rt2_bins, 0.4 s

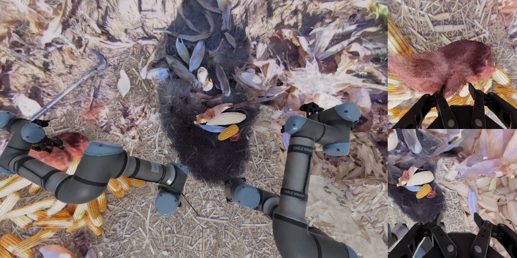R 311 -458 253, -8 16 -98, -17 -98 -14, 87. L 330 823 107, -37 -7 -93, 17 -98 0, 65. Camera 214 93 1144, 17 -6 -98, -8 -100 4

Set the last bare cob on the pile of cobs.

0 128 128 128 128 128 128 1 131 129 136 128 128 128 65
